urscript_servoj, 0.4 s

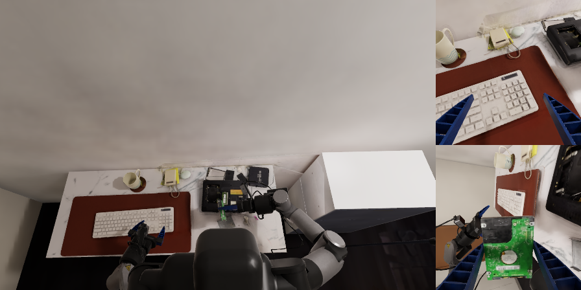R joints -25 -50 42 -88 -131 54 -110, 300 -32 186, 2 94 -33, 13 -33 -94, 69. L joints 45 14 20 -129 -108 -44 -31, 240 317 150, 77 -22 -60, -29 -96 -2, 102. Camera 53 -17 1366, 46 0 -89, -3 -100 -2
servoj([-0.4280, -0.8758, 0.7318, -1.5331, -2.2802, 0.9426, -1.9174]) # right
rq_move(82) # right
servoj([0.7941, 0.2429, 0.3528, -2.2442, -1.8814, -0.7653, -0.5451]) # left
rq_move(0) # left

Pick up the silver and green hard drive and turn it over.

servoj([-0.3385, -0.7594, 0.5922, -1.3070, -2.5089, 1.1767, -2.0748]) # right
rq_move(125) # right
